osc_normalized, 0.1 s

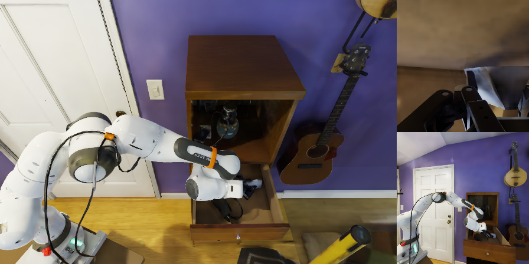R 645 485 -469, 54 64 -55, -76 65 0, 34. Camera 624 -75 401, -26 64 -72, 92 38 0

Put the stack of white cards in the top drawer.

[0.000, 0.000, 0.000, 0.000, 0.000, 0.000, 0.87]
